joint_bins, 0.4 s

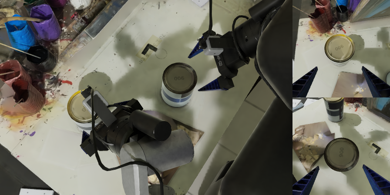R joints 22 -36 -5 -142 -58 68 -121, 262 -179 135, 47 53 -71, 75 -66 0, 103. L joints -13 16 -32 -135 -7 92 59, 382 85 159, 70 -12 -71, -17 -99 0, 103. Camera 139 222 937, 22 -30 -93, -81 -59 0

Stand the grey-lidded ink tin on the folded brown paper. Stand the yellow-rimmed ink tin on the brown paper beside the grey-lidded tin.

119 131 137 135 136 129 130 255 119 132 128 146 134 116 120 255
